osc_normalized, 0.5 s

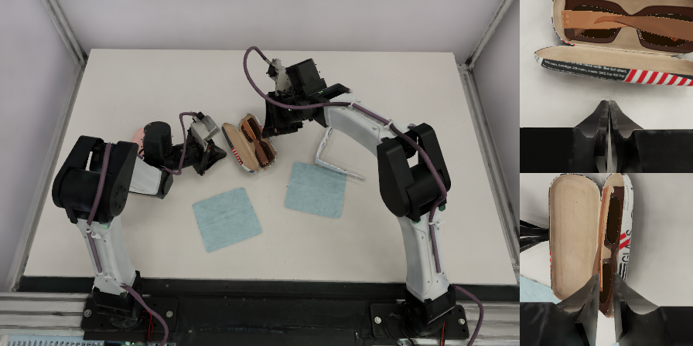R 430 21 77, 34 61 -72, 48 -76 -43, 13. L 397 134 27, 54 -78 -33, -82 -57 0, 0. Camera -176 17 938, 49 2 -87, 3 -100 -1

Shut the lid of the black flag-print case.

[0.068, 0.039, 0.004, 0.011, -0.321, 0.411, 0.72, 0.009, -0.019, -0.007, -0.002, 0.002, -0.002, 1.00]
